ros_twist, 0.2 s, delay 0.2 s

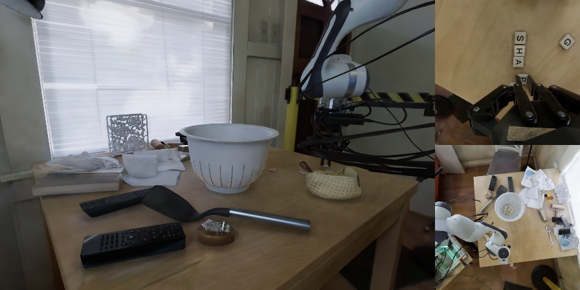R 354 -454 24, 0 0 -100, 100 1 0, 17. Camera 503 455 275, 24 -94 -23, -97 -25 1

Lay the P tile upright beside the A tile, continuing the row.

twist: {linear: {x: 0.001, y: -0.001, z: -0.002}, angular: {x: 0.00, y: 0.00, z: 0.00}}
gripper: {position: 0.000}
